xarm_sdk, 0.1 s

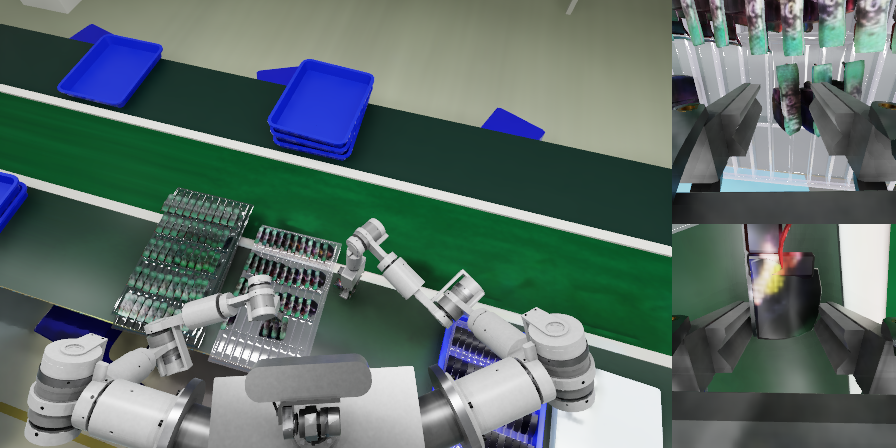R 407 -107 43, 1 0 -100, 83 -55 1, 46. L 310 186 81, 3 10 -99, -29 -95 -11, 38. Camera -84 -30 1399, 49 -2 -87, -5 -100 0
right.set_servo_cartesian([407.2, -106.7, 42.7, 179.7, -0.2, 56.6])
right.set_gripper_position(529)
left.set_servo_cartesian([309.7, 185.5, 81.3, -173.7, 0.0, -16.9])
left.set_gripper_position(435)

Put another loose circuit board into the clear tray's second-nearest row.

right.set_servo_cartesian([407.3, -106.5, 42.6, 179.7, -0.2, 56.5])
right.set_gripper_position(459)
left.set_servo_cartesian([303.5, 133.1, 84.4, -186.0, 0.8, -15.0])
left.set_gripper_position(450)
